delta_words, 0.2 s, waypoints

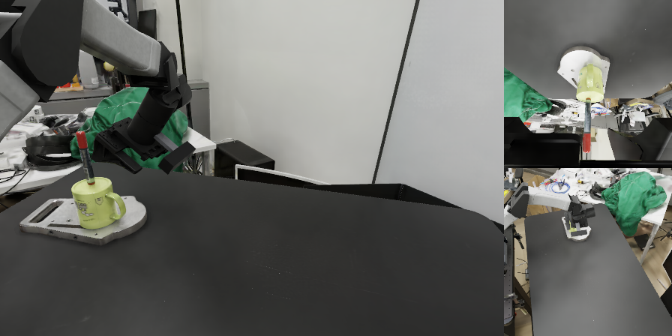R -300 249 596, -56 80 20, -30 3 -95, 74. Camera 464, 2 43 90, 100 -4 0

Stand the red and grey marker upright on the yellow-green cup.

R right 1 down 5 near 1 tipnear 1
